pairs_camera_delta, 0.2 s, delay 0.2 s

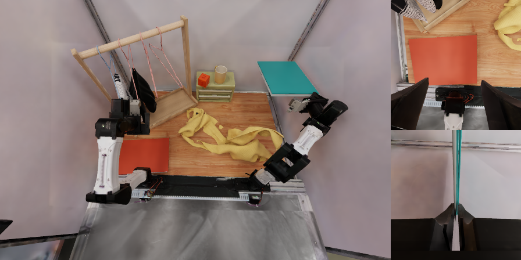R 593 -177 777, 1 -80 60, 0 -60 -80, 7. L -277 -2 765, 2 -10 99, 100 2 -2, 87. Camera 954, -1 -51 -86

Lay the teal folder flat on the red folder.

R: position x=+0 y=+1 z=+1 rotation rx=-0.4 ry=+0.2 rz=+0.3 grip=-7 | L: position x=+0 y=+0 z=+0 rotation rx=+0.0 ry=+0.0 rz=-0.1 grip=+1
